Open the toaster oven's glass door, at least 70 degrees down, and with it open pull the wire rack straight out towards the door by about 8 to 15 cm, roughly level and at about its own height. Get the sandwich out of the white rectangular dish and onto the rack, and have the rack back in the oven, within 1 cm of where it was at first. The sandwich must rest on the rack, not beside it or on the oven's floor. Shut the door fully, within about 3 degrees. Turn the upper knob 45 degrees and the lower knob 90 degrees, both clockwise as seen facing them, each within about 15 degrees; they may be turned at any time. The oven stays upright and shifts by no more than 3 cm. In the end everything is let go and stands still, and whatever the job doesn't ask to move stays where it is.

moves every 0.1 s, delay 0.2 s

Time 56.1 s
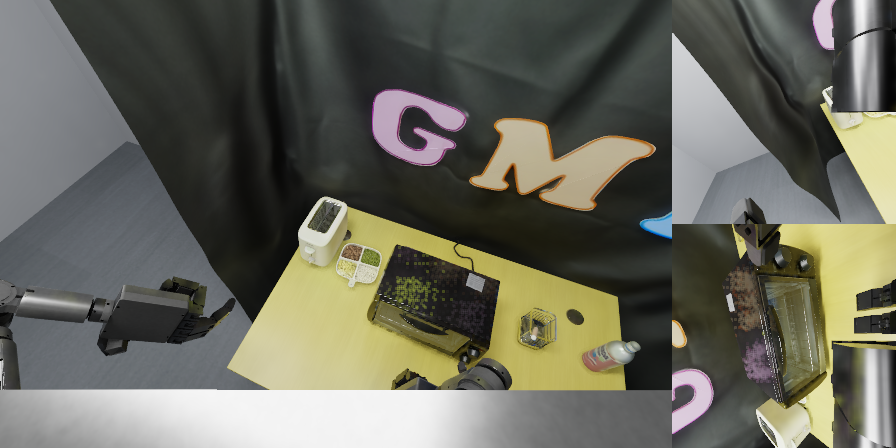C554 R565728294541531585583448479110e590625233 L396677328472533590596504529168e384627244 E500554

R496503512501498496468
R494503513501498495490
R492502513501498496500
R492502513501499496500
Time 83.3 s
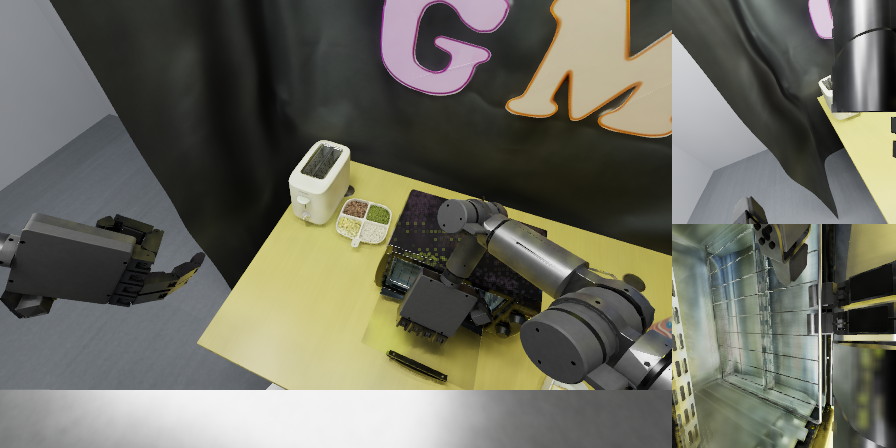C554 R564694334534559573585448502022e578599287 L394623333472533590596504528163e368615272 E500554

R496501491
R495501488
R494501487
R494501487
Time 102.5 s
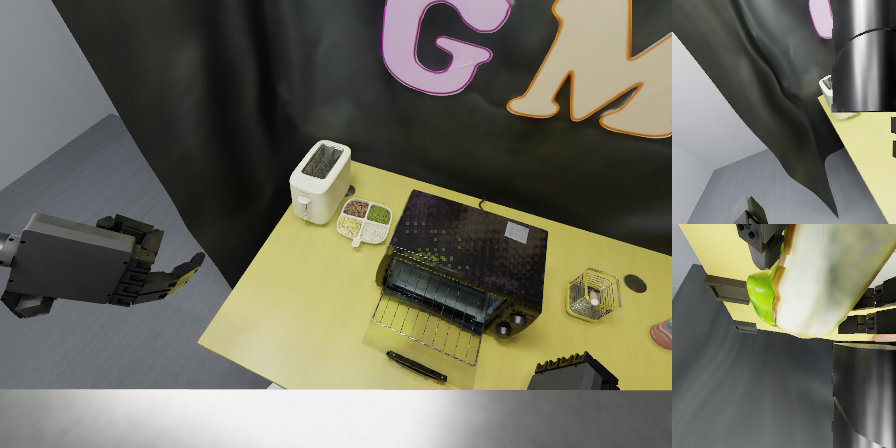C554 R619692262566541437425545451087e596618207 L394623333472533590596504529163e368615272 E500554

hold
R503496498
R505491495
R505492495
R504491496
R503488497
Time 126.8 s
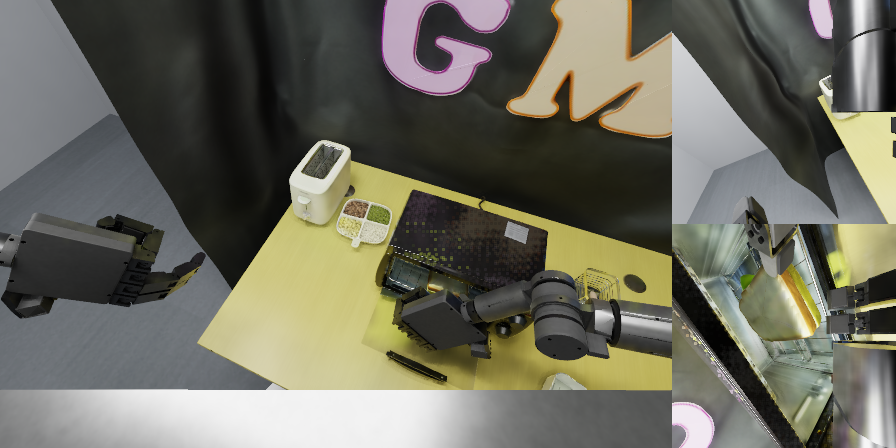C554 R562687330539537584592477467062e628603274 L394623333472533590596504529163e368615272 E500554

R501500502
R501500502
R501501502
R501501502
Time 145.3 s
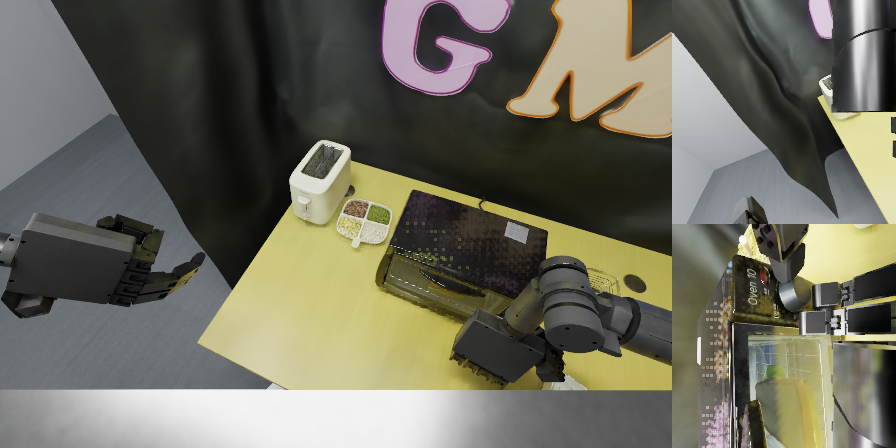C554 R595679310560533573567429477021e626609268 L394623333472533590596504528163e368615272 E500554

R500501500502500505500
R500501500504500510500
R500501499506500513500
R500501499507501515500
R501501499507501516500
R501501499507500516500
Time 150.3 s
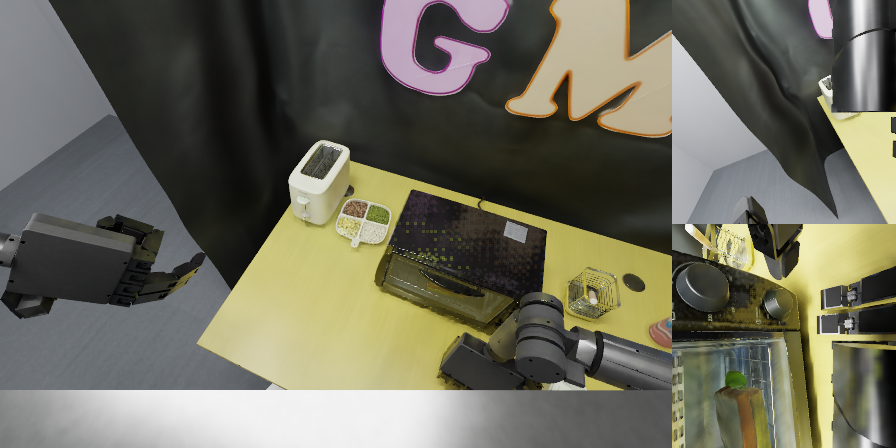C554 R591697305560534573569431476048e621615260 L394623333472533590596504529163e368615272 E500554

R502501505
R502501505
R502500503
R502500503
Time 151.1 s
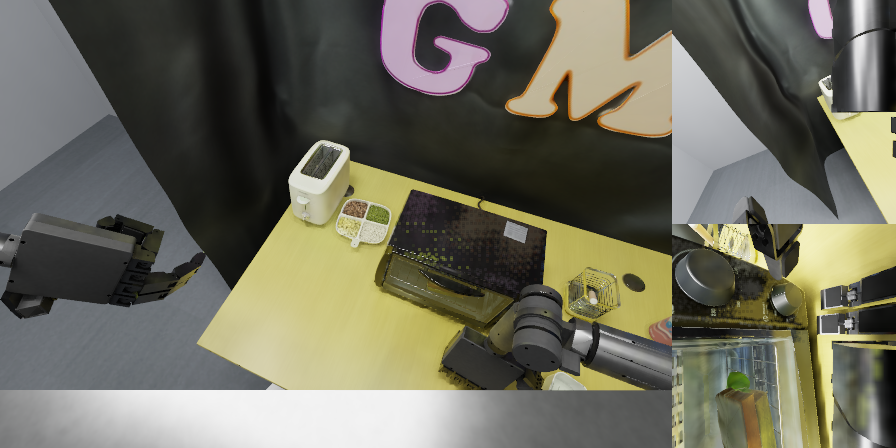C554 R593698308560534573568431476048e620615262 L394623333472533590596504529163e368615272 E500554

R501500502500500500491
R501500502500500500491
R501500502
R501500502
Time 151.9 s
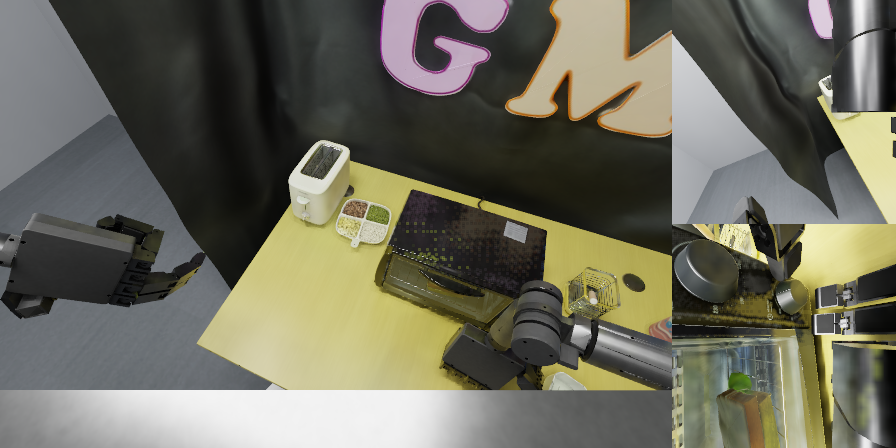C554 R594698310560534573568431476040e620614263 L394623333472533590596504529163e368615272 E500554

R501501502e497503498
hold
hold
hold
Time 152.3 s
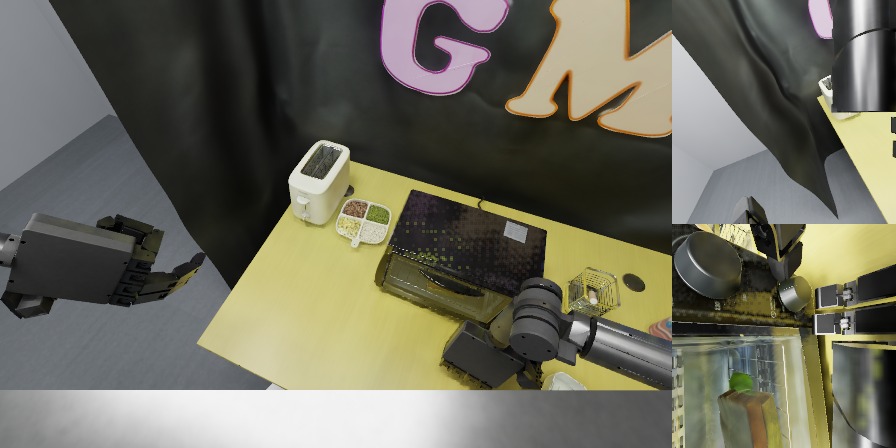C554 R594698311560534573568431476040e620614263 L394623333472533590596504529163e368615272 E500554

hold
R500500500500500500479
R500500500500500500479
R500500500500500500491
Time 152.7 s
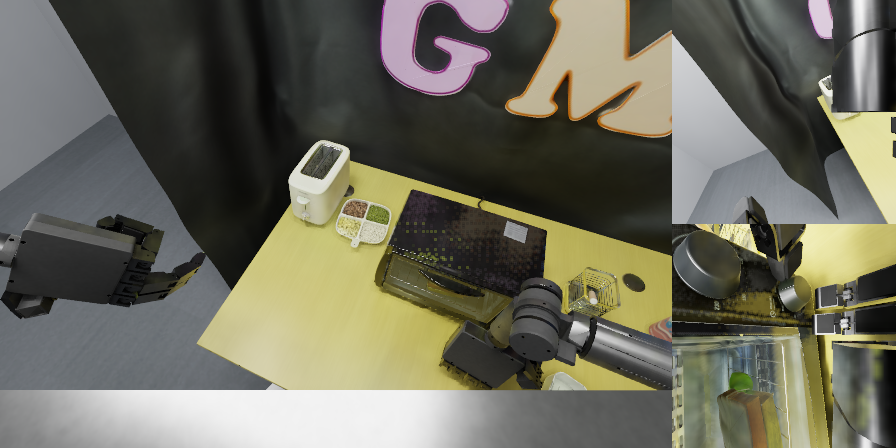C554 R594698311560534573568431476035e619615263 L394623333472533590596504529163e368615272 E500554

hold
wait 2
R500500499502499505500
R500500500504499510500
R500500499506500513500
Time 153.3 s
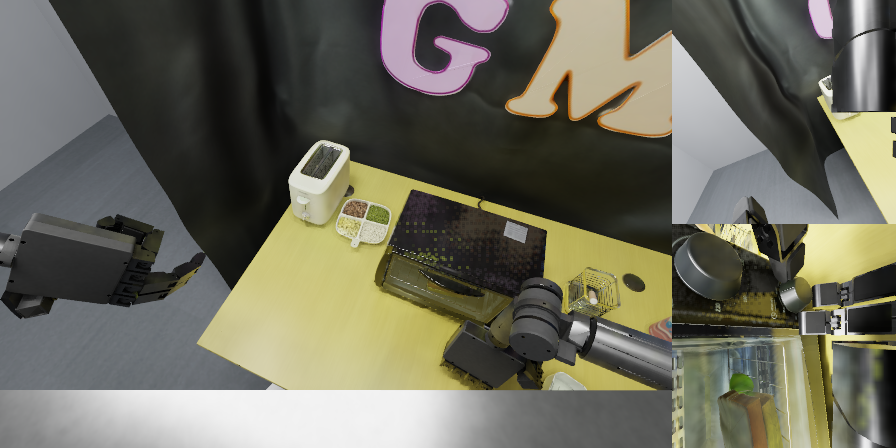C554 R595698311559534573569432476021e621614262 L394623333472533590596504529163e368615272 E500554

R500500499507500515500
R501500499507500516500
R502500499507500516500
R502500499507500516500
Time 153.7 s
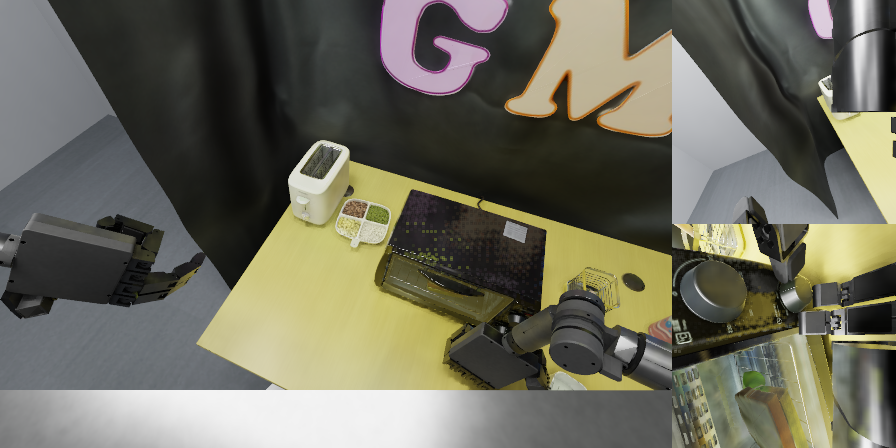C554 R594697311551539577581450471021e631613253 L394623333472533590596504529163e368615272 E500554

R502500499507501516500
R502500499507501516500
R502501499507501516500
R502501499507501515500
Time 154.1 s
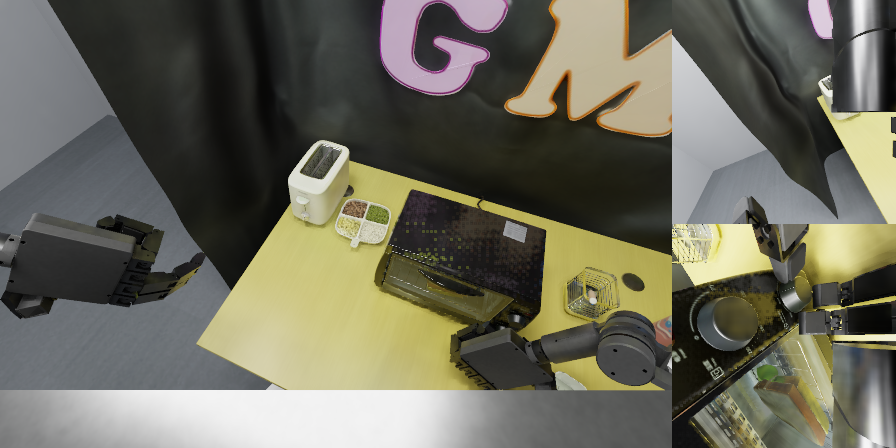C554 R594697311541541581591475467021e640609242 L394623333472533590596504529163e368615272 E500554

R502501499507501515500
R502501499505501513500
R501501500504501511500
R500501500502500506528
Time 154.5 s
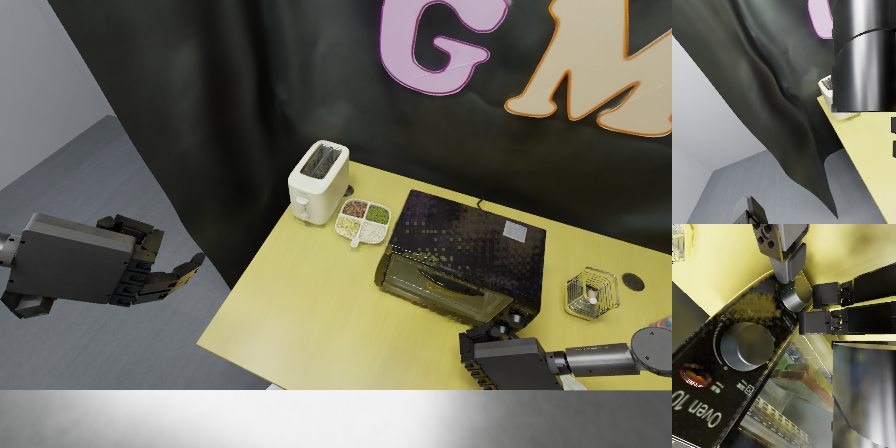C554 R594697311532540586594501465021e643607236 L394623333472533590596504529163e368615272 E500554

R500500500500500501528
R500500500500500500509
hold
hold
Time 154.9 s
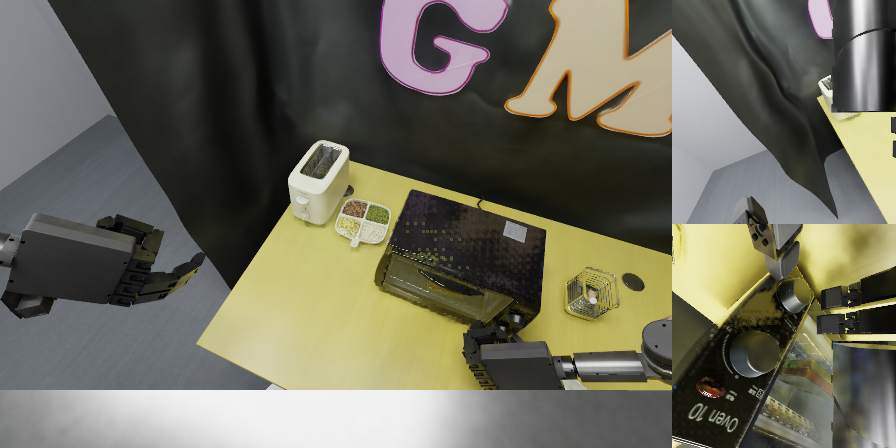C554 R593697311529540587593509465049e642608234 L394623333472533590596504529163e368615272 E500554

hold
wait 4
R498501499498500497500
R497501497497500494500
R496499496498499494500
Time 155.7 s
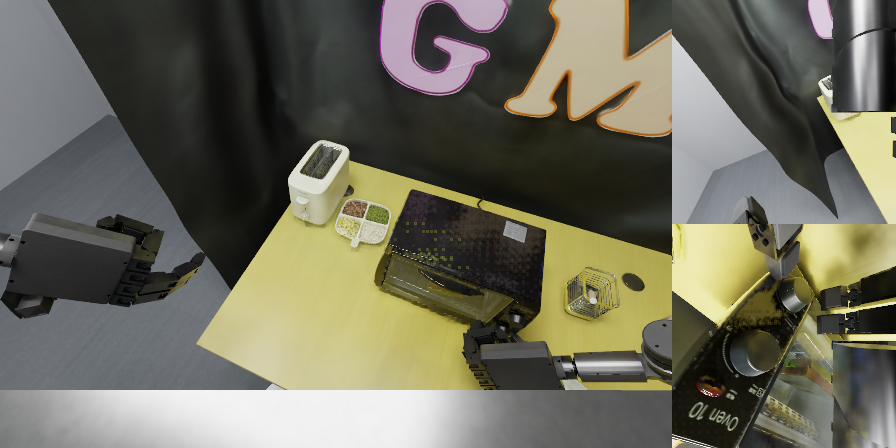C554 R593697310529540587593508465049e642608234 L394623333472533590596504529163e368615272 E500554

R497499496498499495500
R498500498496500491500
R499500499494500486500
R497499501494498484500
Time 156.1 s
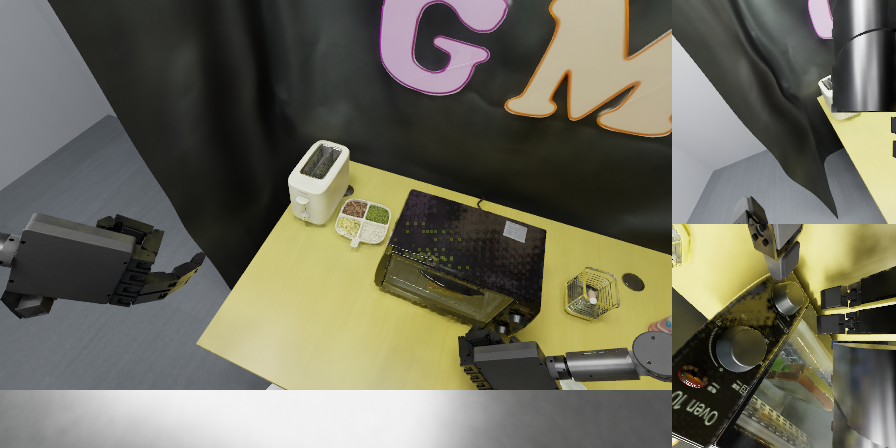C554 R593698308534542584593497464049e643607236 L394623333472533590596504529163e368615272 E500554

R498499502493498484500
R497499503494499484500
R497499503494499484500
R497499502493499485500
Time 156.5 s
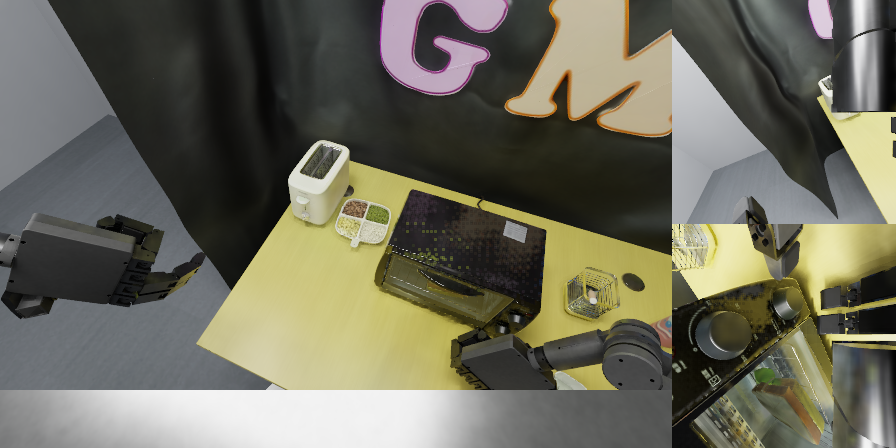C554 R594698308544542579589470466049e640609243 L394623333472533590596504529163e368615272 E500554

R497499503493499484500
R498499504494499484500
R498499504494499485500
R499500504496500490493
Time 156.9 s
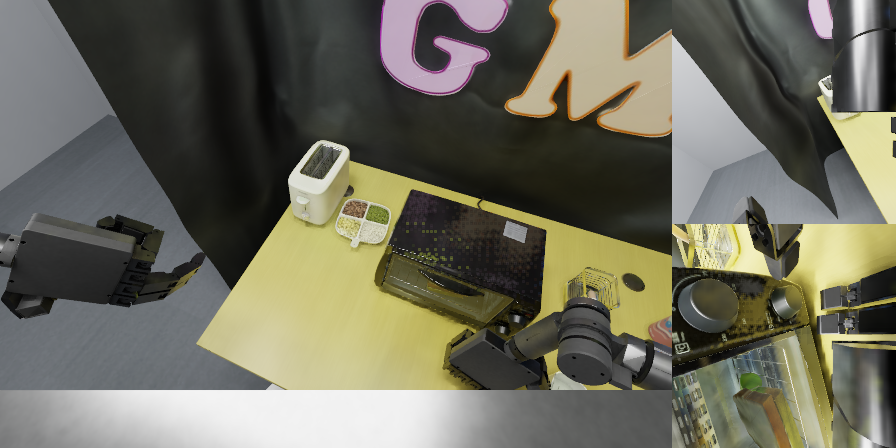C554 R593698308553539575579446472049e631613254 L394623333472533590596504529163e368615272 E500554

R498499505498500496493
R500500503499499498500
R500500503499500497500
R501500502499500497500
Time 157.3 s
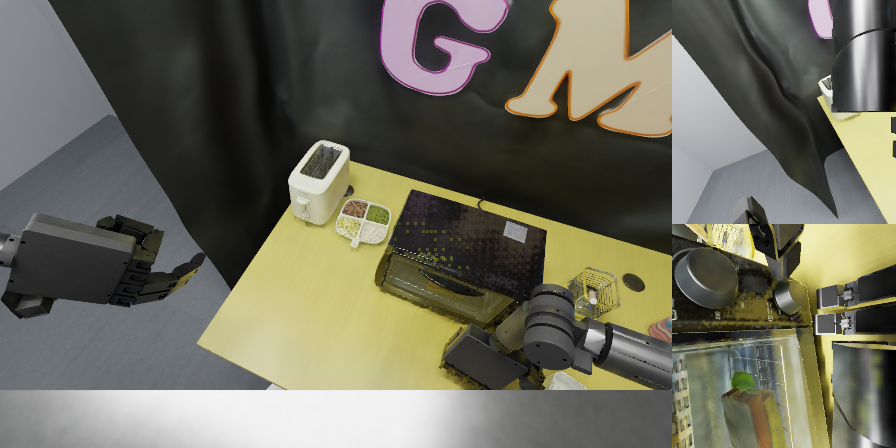C554 R593698309558536573572435475042e623614261 L394623333472533590596504529163e368615272 E500554

R500500503499500498500
R501500502499500498500
R500500502499500498500
hold
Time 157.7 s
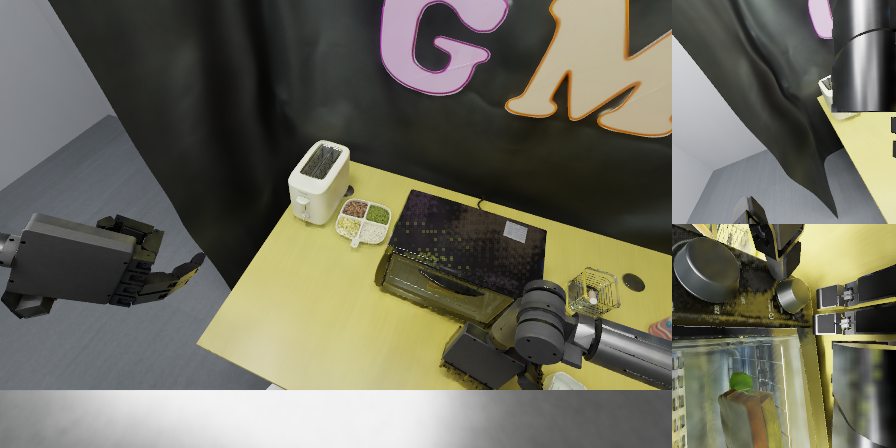C554 R594698310559535573569432476042e621614263 L394623333472533590596504529163e368615272 E500554

hold
R500500500500500500476
R500500501500500500476
R500501501500500500492
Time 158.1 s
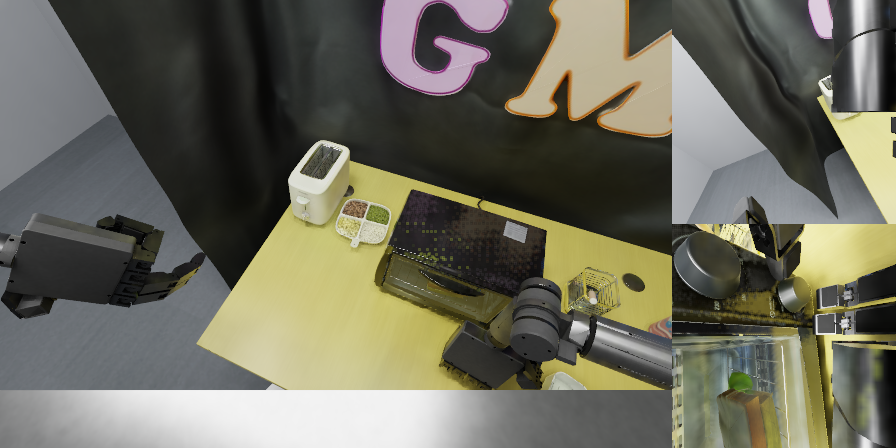C554 R594698311560534573568431477036e620614264 L394623333472533590596504529163e368615272 E500554

hold
hold
hold
R499500500502499504500
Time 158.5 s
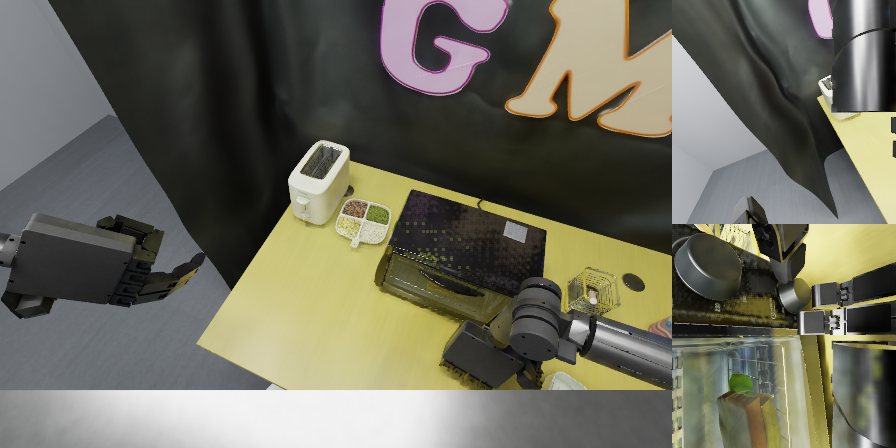C554 R594698311560534572568430476020e621614264 L394623333472533590596504529163e368615272 E500554

R499500500504499509500
R500500500506500512500
R501500501507500514500
R501500500507500515500
R502500500506500515500e521497471
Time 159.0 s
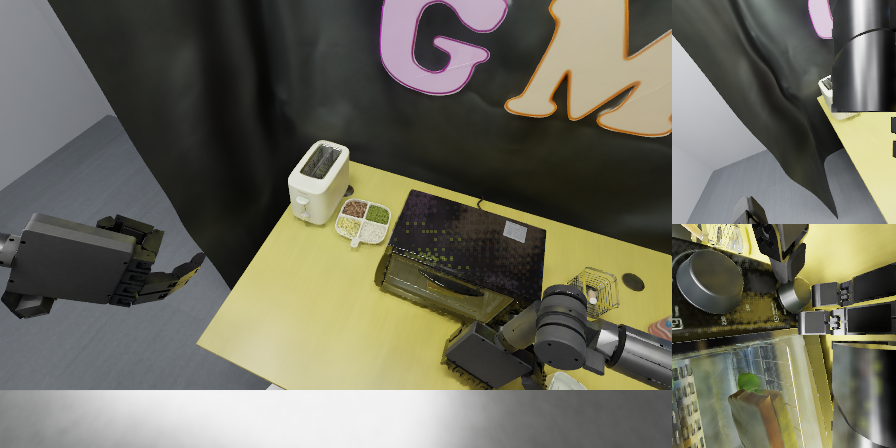C554 R594698311555537575577443472021e628613258 L394623333472533590596504529163e368615272 E500554

R502501500506500515500e518496473
R501501500507500515500
R501500500507500514500
R501500500506500514500
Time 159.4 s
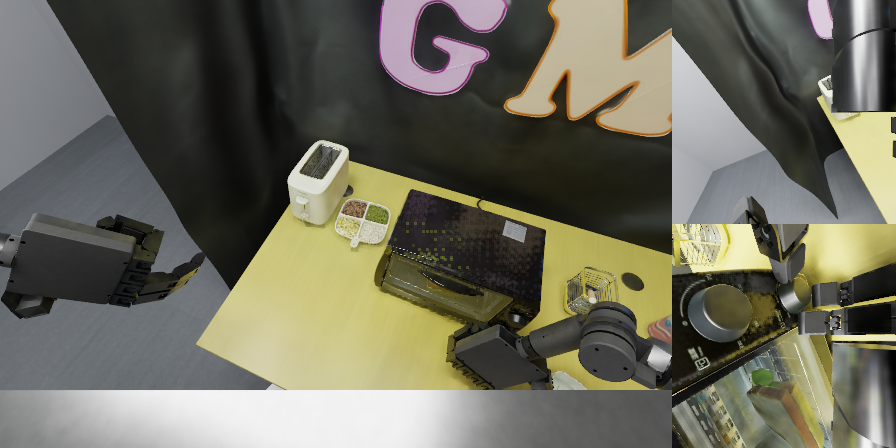C554 R594698311546541579588465467021e637611246 L394623333472533590596504529163e368615272 E500554

R501500500506500515500
R502500500507501515500
R502501500506501515500
R501501500506501514500
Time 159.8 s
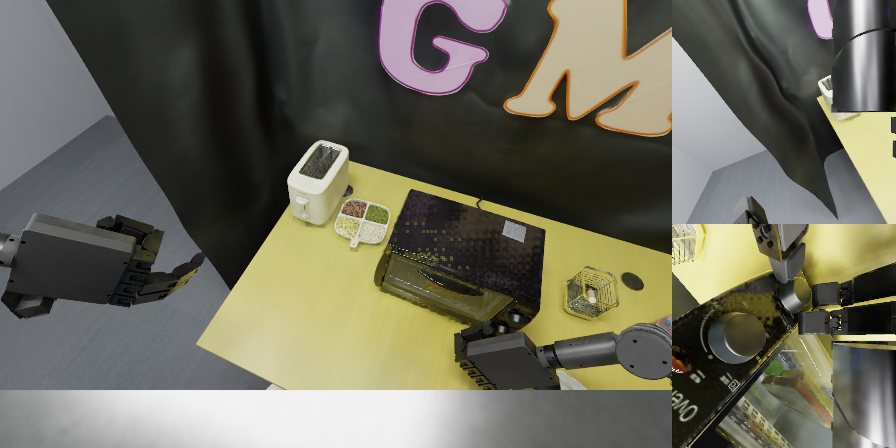C554 R593697311535541584593489466021e642608239 L394623333472533590596504529163e368615272 E500554

R500500501505501512500
R500501501504501510500
R500501501502501505528
R500501501500500501528
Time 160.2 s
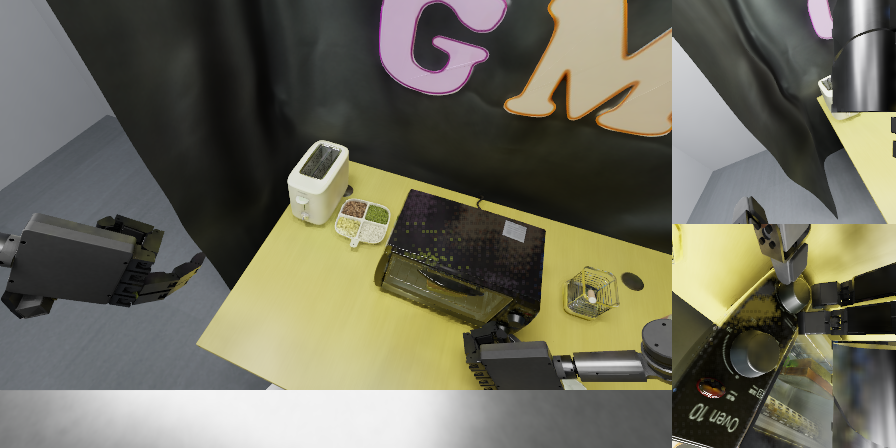C554 R593697311528540587593511466020e642608234 L394623333472533590596504529163e368615272 E500554

R500500501500500500509
hold
hold
hold
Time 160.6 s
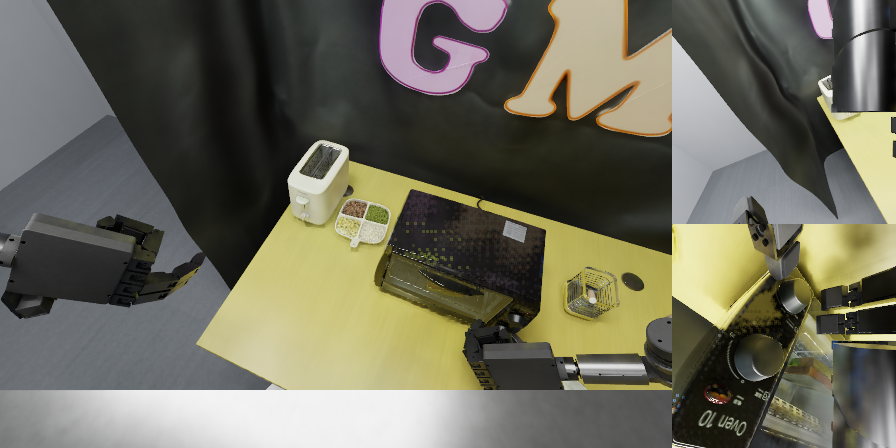C554 R593697311527540587592514465049e641609233 L394623333472533590596504529163e368615272 E500554

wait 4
R497499495
R494498490
R493498487
R494498487
R496499491
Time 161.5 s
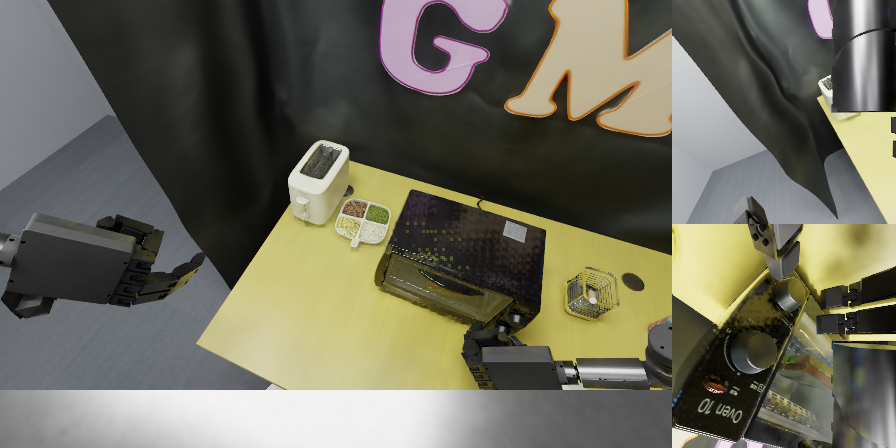C554 R592696309527539588592514465048e642609231 L394623333472533590596504529163e368615272 E500554

R496496493500499500504
R496491494
R496489493
R495489493
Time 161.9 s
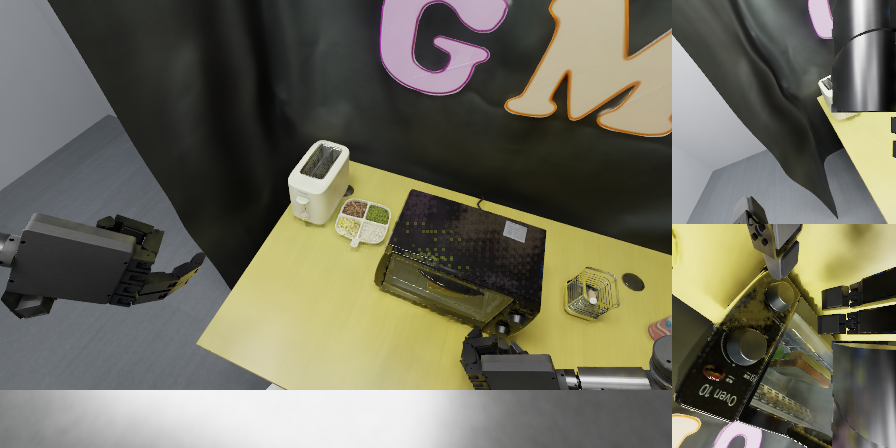C554 R590694305527539588593515465052e643607228 L394623333472533590596504529163e368615272 E500554

R495489492
R495489492
R497493495
R497492496499500500506
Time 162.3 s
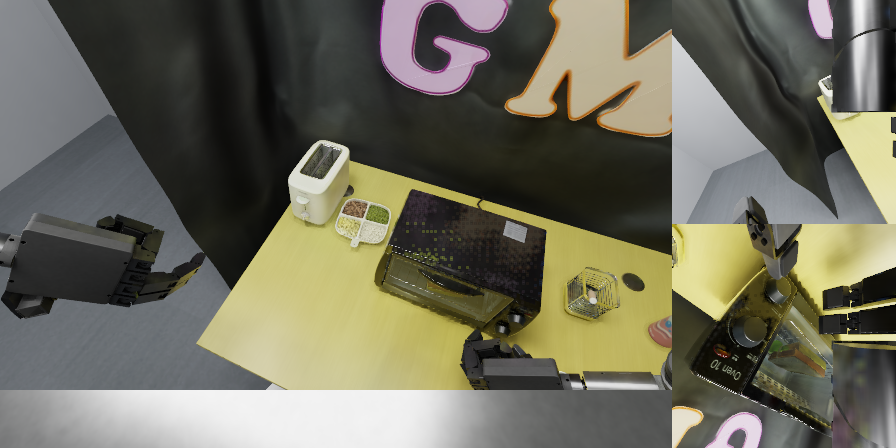C554 R588689302527539588593514465053e645604225 L394623333472533590596504529163e368615272 E500554

R497489496499500500506
R496487496
R497488496
R497488495
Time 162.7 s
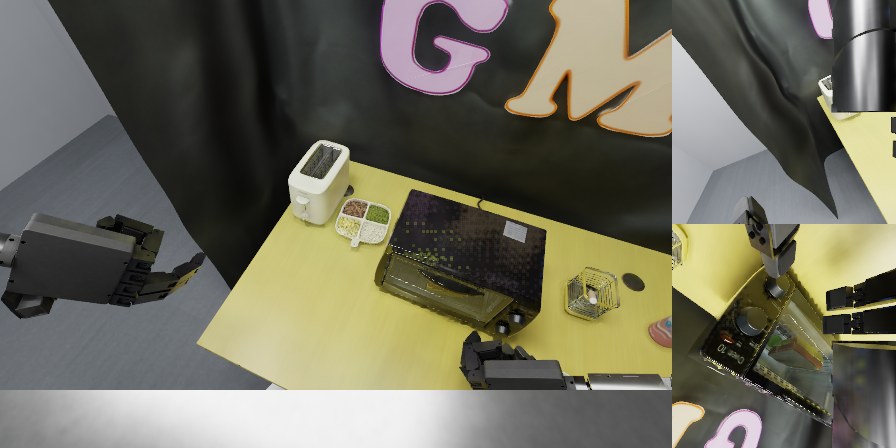C554 R586685300527540588593514465059e647601224 L394623333472533590596504529163e368615272 E500554

R497488495
R497492497
R497491497e501498494
R497488496e502496493
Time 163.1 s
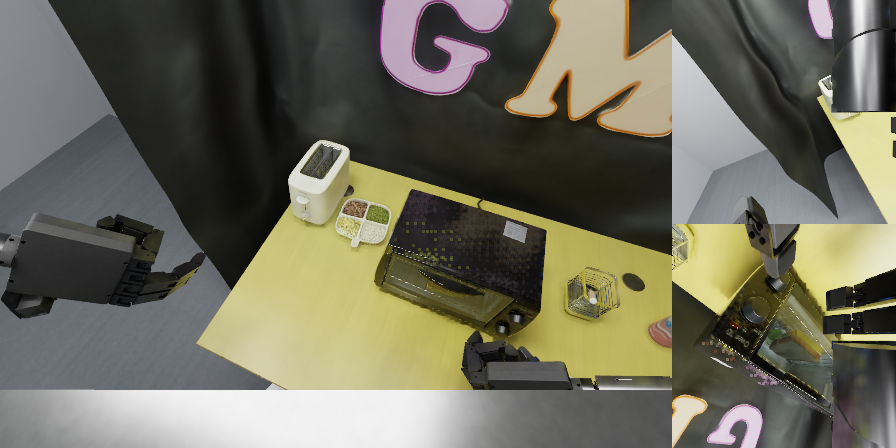C554 R585680298527540588593514465059e650598222 L394623333472533590596504529163e368615272 E500554

R496487496
R496490496
R498495498
hold
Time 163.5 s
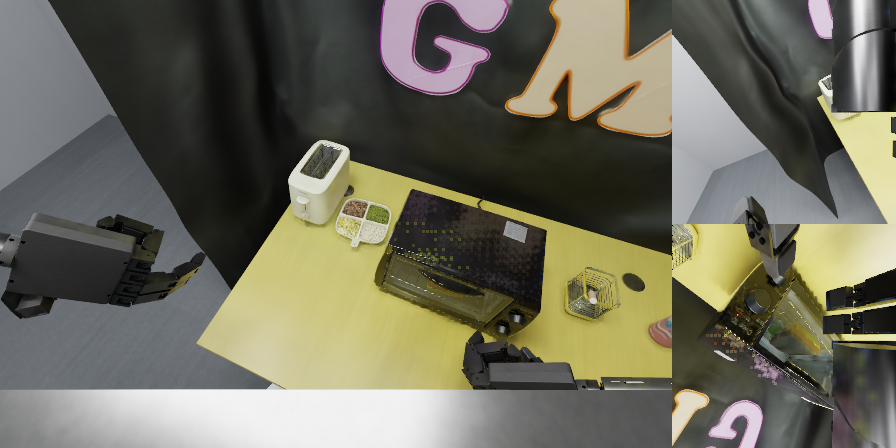C554 R584675297527540588593514465059e650597220 L394623333472533590596504529163e368615272 E500554

hold
hold
hold
hold
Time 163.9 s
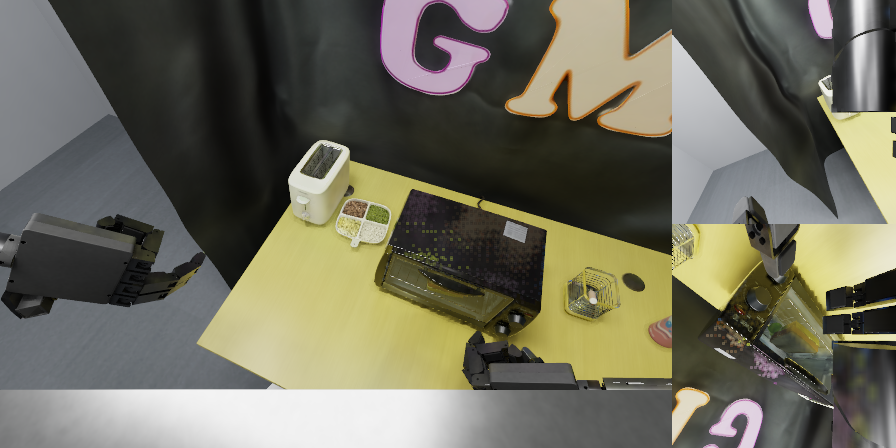C554 R583675297527540588593514465059e651596220 L394623333472533590596504529163e368615272 E500554

hold
hold
hold
hold
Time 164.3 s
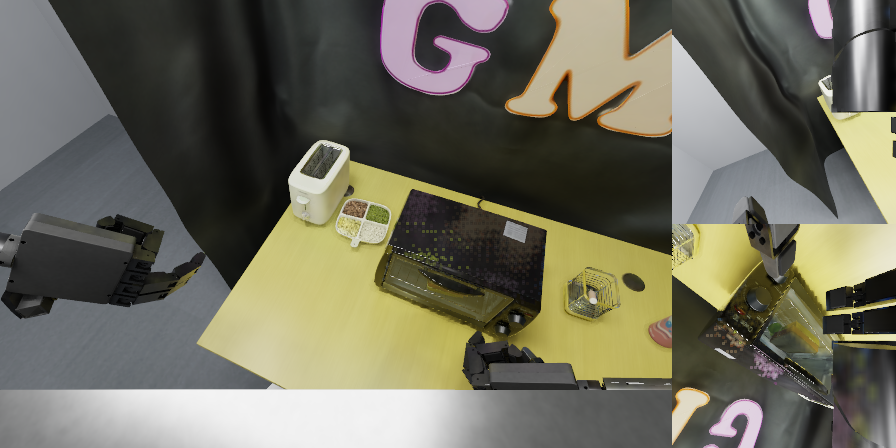C554 R584675297527540588593514465059e651596220 L394623333472533590596504529163e368615272 E500554

hold
hold
hold
hold
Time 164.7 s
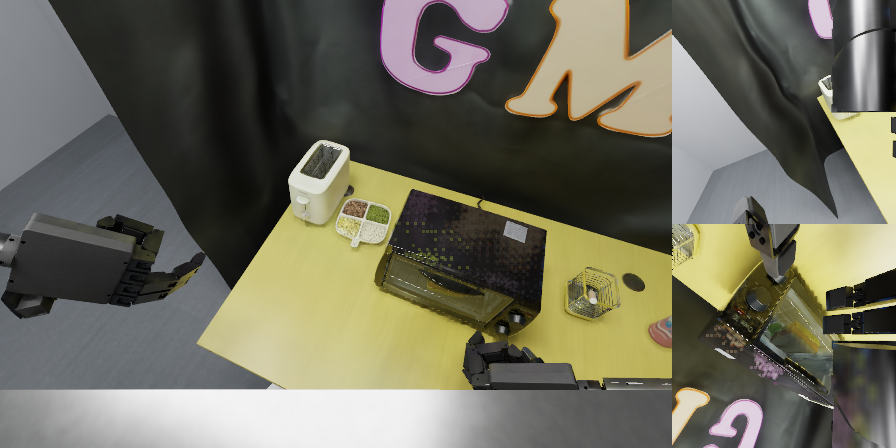C554 R584675297527540588593514465059e651596220 L394623333472533590596504529163e368615272 E500554

done
